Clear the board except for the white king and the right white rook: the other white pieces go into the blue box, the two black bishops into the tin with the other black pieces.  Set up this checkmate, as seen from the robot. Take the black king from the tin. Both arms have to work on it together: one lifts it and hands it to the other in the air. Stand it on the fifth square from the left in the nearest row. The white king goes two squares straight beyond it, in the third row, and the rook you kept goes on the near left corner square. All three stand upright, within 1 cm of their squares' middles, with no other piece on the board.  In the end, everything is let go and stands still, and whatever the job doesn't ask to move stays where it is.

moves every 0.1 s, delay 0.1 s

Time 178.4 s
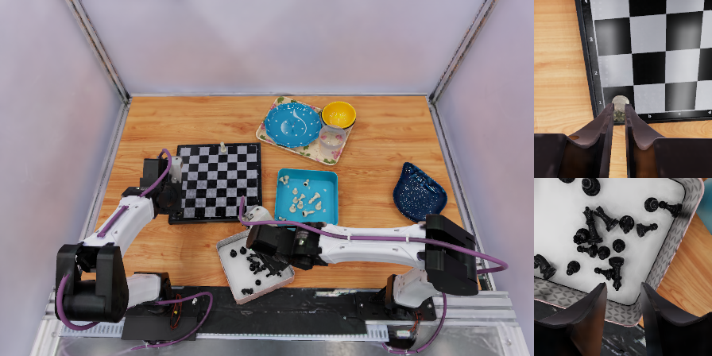C560 R500720318467587536573500569032 L430729359502586550600500495009

hold
hold
hold
R499504499 L500500500500500500517
R497509499 L500500500500500500517
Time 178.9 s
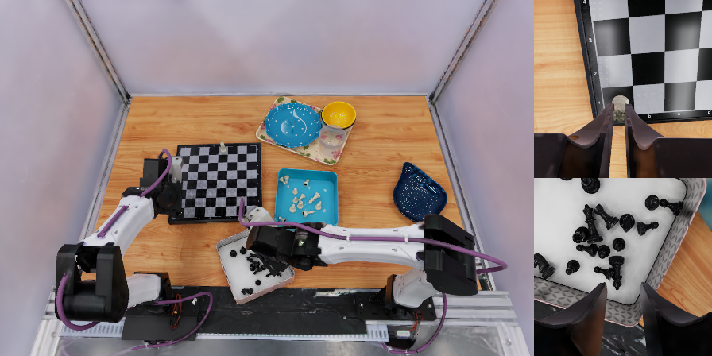C560 R500721317467587536573499569032 L430729359503586550600500494010

R496513498 L500491499500500500516
R494515498 L500482499
R493513499 L502464502
R493510501 L505446508500501500500
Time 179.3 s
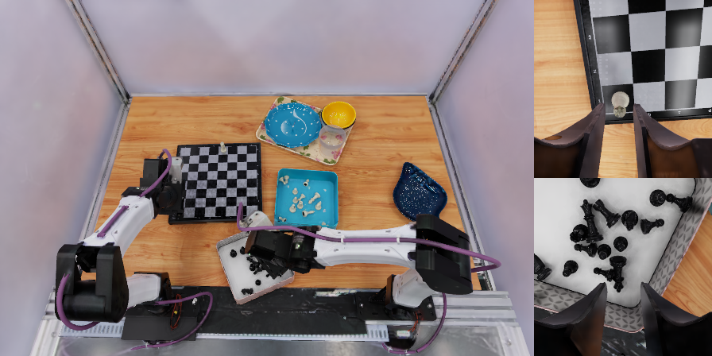C560 R500725316469588535572498569032 L430728358502587549600500494025

R494509502 L518443532501502500500
R495508503 L530453549500503500500
R496508503 L541477559496505501500
R496509503 L542494562493503501500
